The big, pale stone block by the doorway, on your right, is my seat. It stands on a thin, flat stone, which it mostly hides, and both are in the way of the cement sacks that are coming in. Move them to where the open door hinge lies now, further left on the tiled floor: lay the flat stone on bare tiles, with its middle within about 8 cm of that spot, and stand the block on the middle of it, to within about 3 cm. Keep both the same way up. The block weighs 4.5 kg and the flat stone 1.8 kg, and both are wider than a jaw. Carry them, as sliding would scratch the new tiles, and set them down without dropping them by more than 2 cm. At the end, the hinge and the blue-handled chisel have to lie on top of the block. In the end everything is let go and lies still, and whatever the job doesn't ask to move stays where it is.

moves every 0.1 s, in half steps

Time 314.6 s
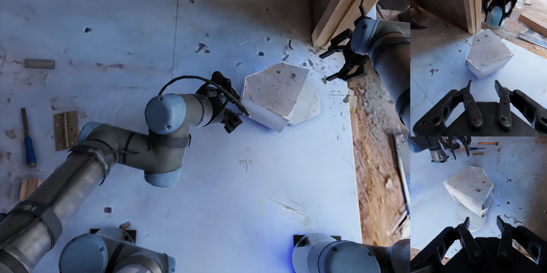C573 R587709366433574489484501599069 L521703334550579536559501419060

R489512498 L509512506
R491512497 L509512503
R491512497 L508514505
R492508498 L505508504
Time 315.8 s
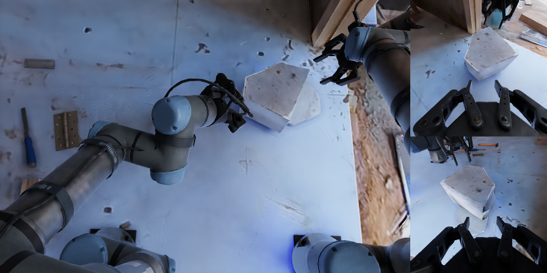C573 R583712365432572489484500599069 L524708336551578537559500419060

R494506499 L505506504
R493506497 L505508504
R494506499 L505506504
R494506499 L507506503502500499500
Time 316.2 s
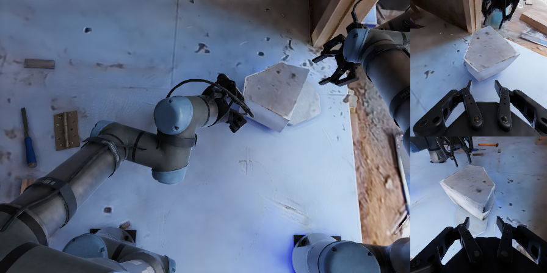C573 R583713365432572489484500599069 L525710337551578537559500419060

R494506499 L505504504
R494506499 L505506504
R493508497 L505508504
R494508499 L507508503
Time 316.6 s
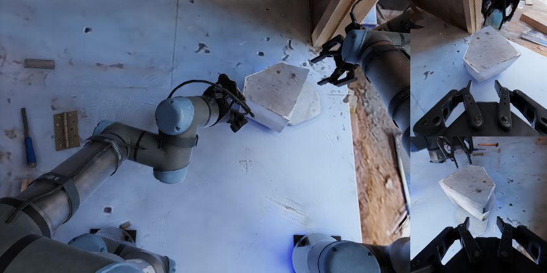C573 R582714365432572489484500599069 L525711338551577538559500419060

R494508499 L507506503
R497504499 L504502502
R496504498 L502502503
R497502499
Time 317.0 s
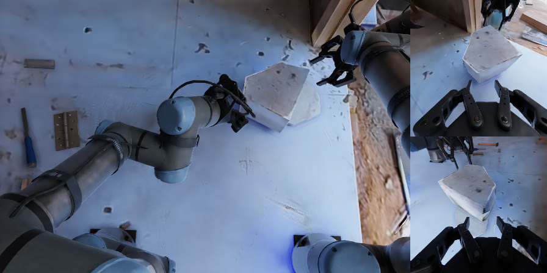C573 R582714364432572489484500599069 L526712338551577538559500419060

R497502499 L501502502
R500500500
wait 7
R493506500 L504506502
R486512497499500503500 L507512503501500497500
R482516497 L509514506
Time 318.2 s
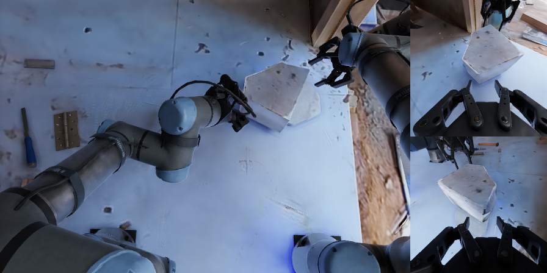C573 R580715364431572488484501599069 L527713338551577538559501419060

R483516496 L508512505
R484514498499500503500 L508512505502500499500
R486512497 L507510503
R487510499 L507510503
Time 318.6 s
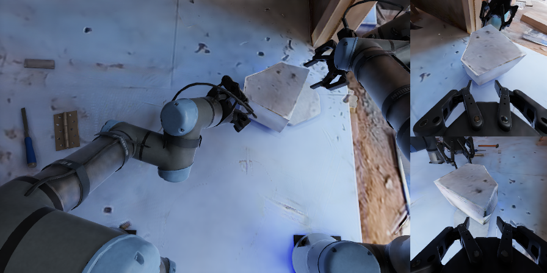C573 R578718364430570488484501599069 L528715339552576539559501419060

R489510498501500502500 L504510502501500497500
R489510498 L505510504
R489510498 L504508502
R492506498499500503500 L503506501
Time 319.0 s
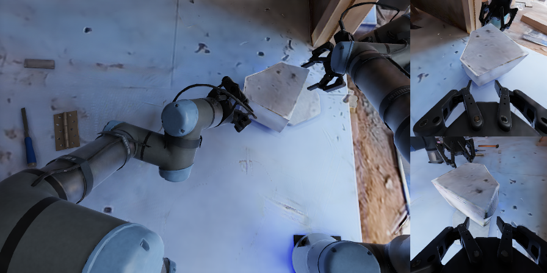C573 R576720363429570488484500599069 L529717340553575539559500419060

R493506500 L503504501
R494506499 L504506502
R494506499 L504506502
R493504497 L504504502502500499500
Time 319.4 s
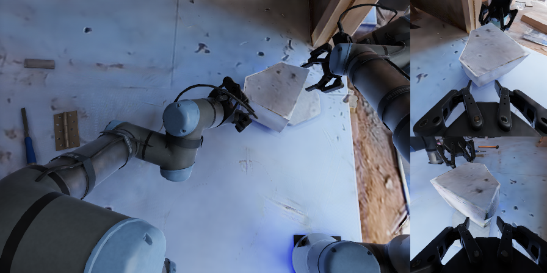C573 R575721363429569488484500599069 L530717340553575539559500419060

R493504500 L503504501
R494504499 L503504501
R496504500501500502500 L502504499
R494504499 L501504502
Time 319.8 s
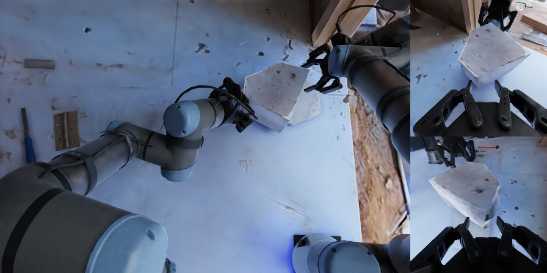C573 R574721363429569488484500599069 L530718340554575539559500419060

R494504499 L501504502
R494504499 L503504501501500497500
R494504499 L503502501
R496504500 L503504501
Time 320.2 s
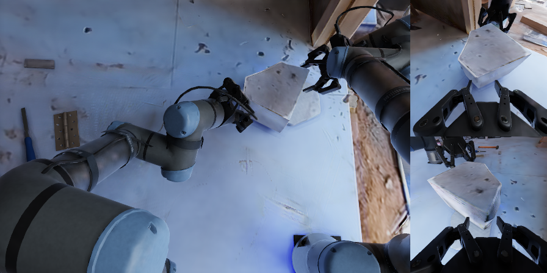C573 R573722363428569488484500599069 L530719341555574540559500419060

R494504499499500503500 L501504502
R494504499 L501504502
R494502499
hold
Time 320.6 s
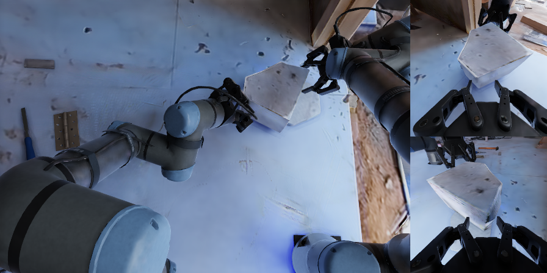C573 R573723362427568488484500599069 L531719341555574540559500419060

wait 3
R498502501 L502502503
R497502499500502500500 L503502505
R497504499 L504504507500502500500
R497502499 L504502507
R498500501500502500500 L503502505500504500500
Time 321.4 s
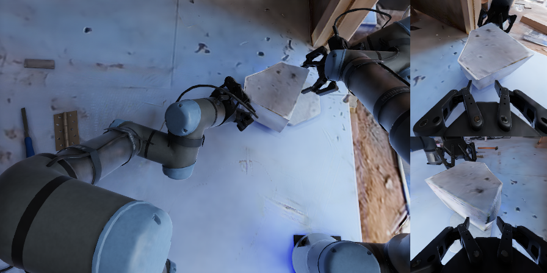C573 R572723362427568489485500599069 L531720342555574539558500419060

R497500499 L502502506
L500504504
R498500501502502499500 L502504506500502500500
R498498501 L502502503
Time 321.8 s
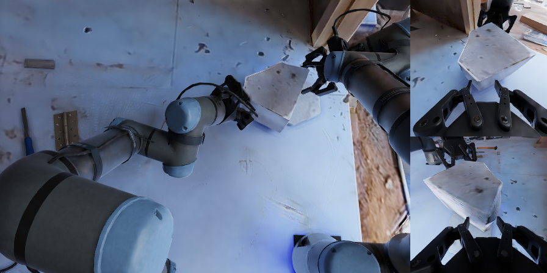C573 R572724362427568490486500599069 L532720343555574538557500418060

R497498499
R496496498 L503500501
hold
R497500499
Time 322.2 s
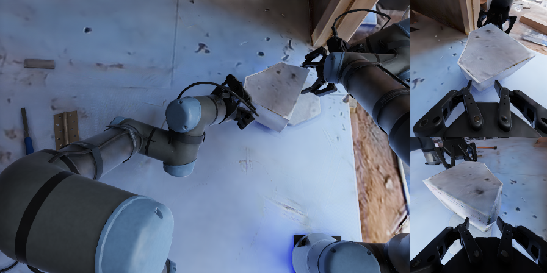C573 R571723362427568490487500599070 L532720343556574538556500417060

R497500499 L501500502
R496500500 L503500501
R494500499499500503500 L503498501
R494498499 L503498501501500497500
R494498499 L503496501
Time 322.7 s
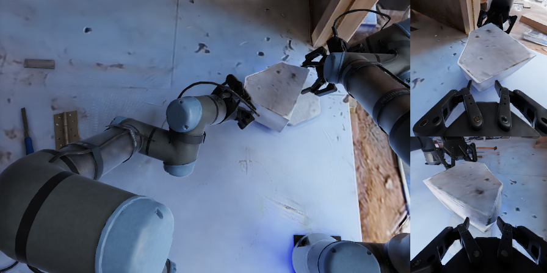C573 R571723362427568490486500599070 L532720343556574538557500418060

R500500500500500500500 L500500500500500500500
R500500500 L500500500500500500500
R509504506 L499500498
R510504508
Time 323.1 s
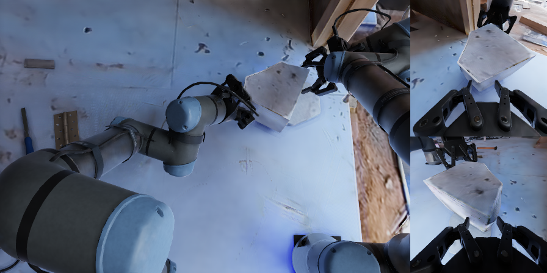C573 R572723363427568490486500599070 L532720343556573538557500418060

R509504506
hold
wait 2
R499502498 L498498501
R498500497
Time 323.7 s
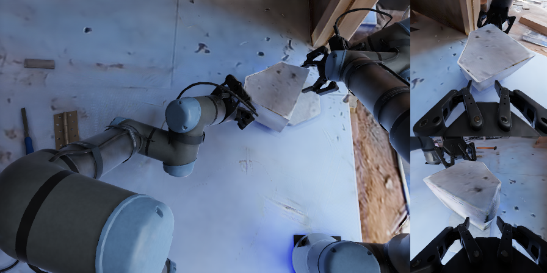C573 R573724363427568490486500599070 L532720343556573538557500418060

R497500495499502498500
R498498497
R496496498
R497496499
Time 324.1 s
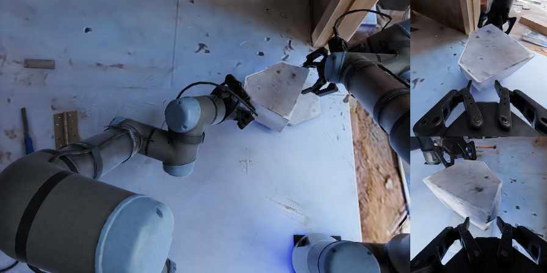C573 R572724362428568490487501599070 L532720343556573538557500418060

R496496500
R497498499
R497498499
R497496499 L501498502
R496496500
R496496500
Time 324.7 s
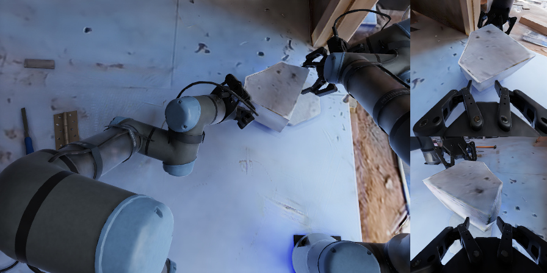C573 R572724362428568490487500599070 L532720343556573538557500418060

L502498499
R500498500499500503500 L503498501502502499500
R499498498 L503496501
hold
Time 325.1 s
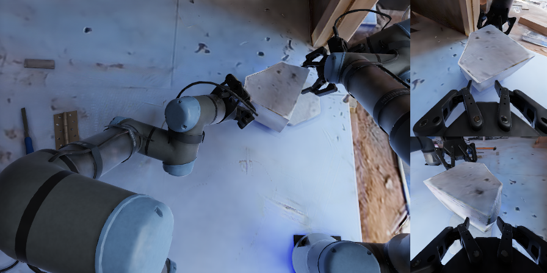C573 R572723362427568490487500599070 L532719343557573538556500417060

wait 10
L503496501
R497500499 L503496501
L503496501
L503496501
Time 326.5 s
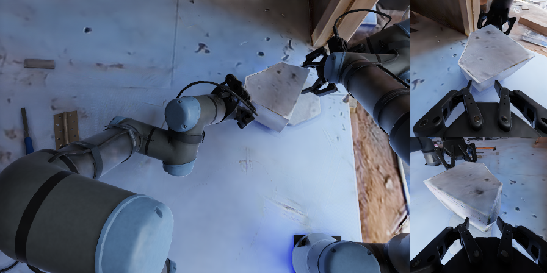C573 R572723362427568490487500599070 L532719343557573538556500417060

L503496501
L503496501
L503496501
L503496501
L503496501
L503496501
L503496501
L503496501
L503496501
L503496501
L503496501
L503496501
L503496501
L503496501
R496500498 L504494500
R496498498 L506494501
R494498499 L506494501
R494498499 L506492501
R494498499 L506492501503502498500
R494496499499500503500 L506492501
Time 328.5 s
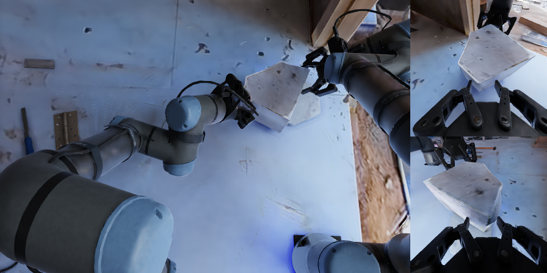C573 R572723362427568491487500599070 L533719343556573538556500417060

R493496500 L507490503
R493494500 L507490503
R493494500 L508490502
R490494499 L506492501
R490494499 L508492502
R490494499 L508490502
R488492500 L508490502
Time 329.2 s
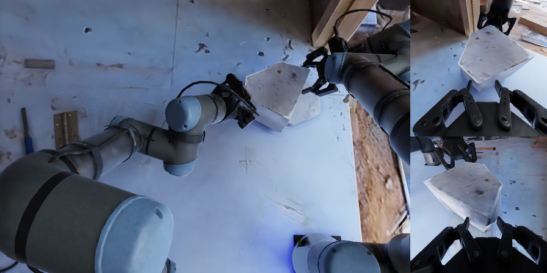C573 R572723362427568491488500599070 L533719344556573539556500417060

R490492499 L507488500
R490490499 L507486500
R490488499 L507484500
R491488501 L507484503
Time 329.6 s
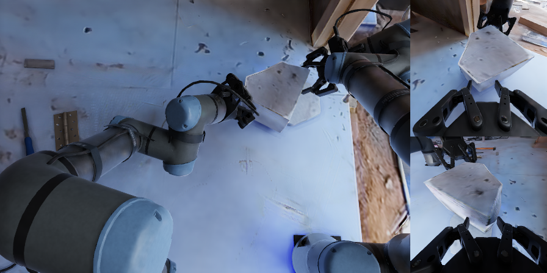C573 R572723362427568490488501599070 L533719343556573538556500417060

R491488501 L507484503
R492488503 L509480503504502495500
R492488503 L508482502504502495500
R497492502 L514478503
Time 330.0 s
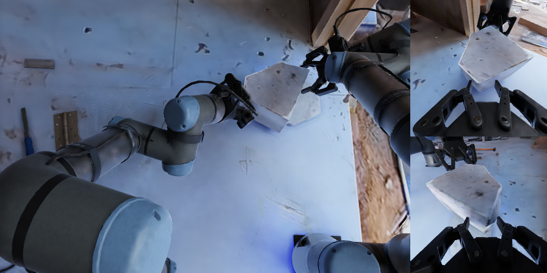C573 R571722362426567490488501599070 L532719343557573538556500417060

R494490502 L512482504
R494490502 L516480506
R491494501 L511488502
L518484505
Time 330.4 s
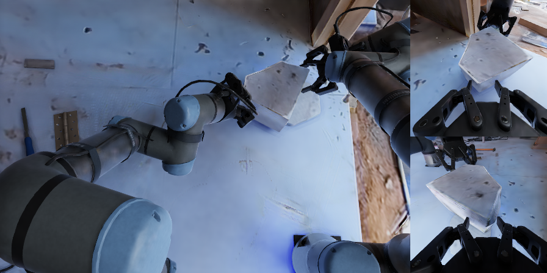C573 R571721362426567491488500599070 L532718344557573539556500417060

R494498499 L513488501
L518484503
R500500500 L500500500500500500500
L500500500
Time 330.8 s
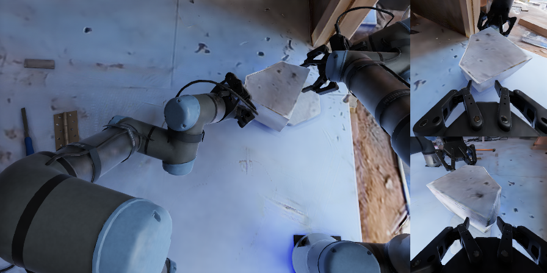C573 R572721363426567491488500599070 L532718344557573539556500417060

R507496503 L494504499
R504498502
R504498502
R502504499
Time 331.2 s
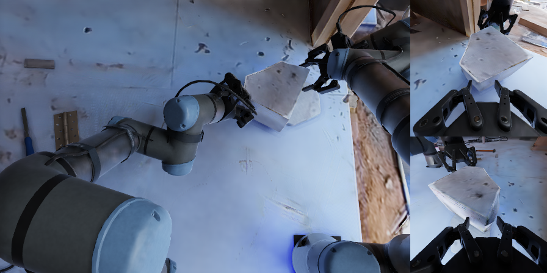C573 R572720363426567491487500599070 L532718344557573539556500417060

hold
hold
R513502499500502500460 L492502495500502500528
R525502498500502500460 L486502493500502500528
R532500498500504500460 L481502493500504500527
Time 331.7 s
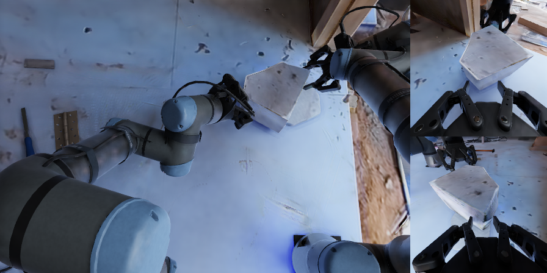C573 R574720363426567491488500599054 L531718343557573538556500417072

R531502492499506498460 L483502496499508503515
R530504490499510498469 L486504500499512503500
R531504485500514500478 L486504500499514503500
R500500500500500500500 L500500500500500500500
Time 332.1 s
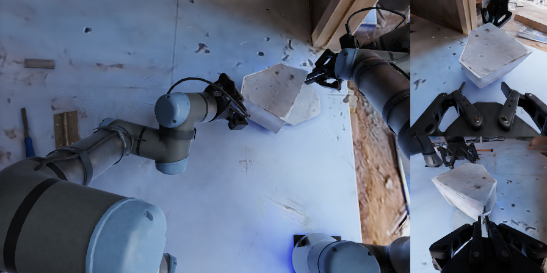C573 R579721362426567494493500600012 L528719343558574534550501414087

R500500500500500500507 L500500500500500500500
R481494515500490500507
R502502499500502500507 L496504500
hold
